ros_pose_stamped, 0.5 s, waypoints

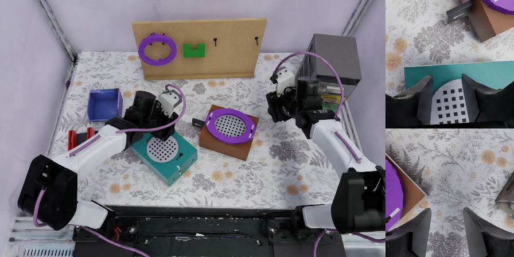R 373 -247 160, 73 30 -62, 45 -89 11, 42. L 318 113 126, 54 -51 -67, -68 -73 1, 38. Camera -173 12 972, 50 2 -87, 1 -100 -2
right_pose: {position: {x: 0.3734, y: -0.2466, z: 0.1599}, orientation: {x: -0.869, y: -0.233, z: -0.434, w: 0.055}}
right_gripper: {position: 0.0425}
left_pose: {position: {x: 0.3182, y: 0.1126, z: 0.1258}, orientation: {x: 0.849, y: -0.334, z: 0.379, w: 0.154}}
left_gripper: {position: 0.0380}

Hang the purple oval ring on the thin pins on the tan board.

right_pose: {position: {x: 0.2975, y: -0.1085, z: 0.1569}, orientation: {x: -0.824, y: -0.510, z: -0.214, w: 0.124}}
right_gripper: {position: 0.0430}
left_pose: {position: {x: 0.3182, y: 0.1126, z: 0.1257}, orientation: {x: 0.848, y: -0.335, z: 0.380, w: 0.154}}
left_gripper: {position: 0.0384}
